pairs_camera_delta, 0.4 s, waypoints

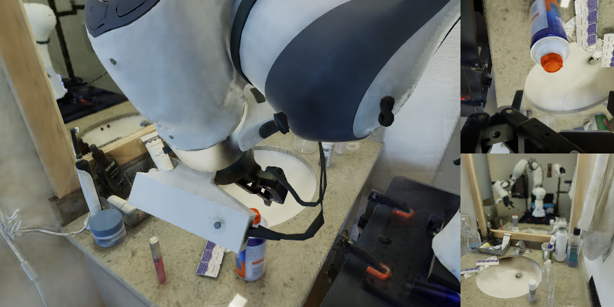R 20 59 459, 23 47 85, -88 -27 39, 88. Camera 511, -1 -85 -52

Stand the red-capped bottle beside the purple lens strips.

position x=+7 y=+0 z=-3 rotation rx=-0.4 ry=+0.9 rz=-1.9
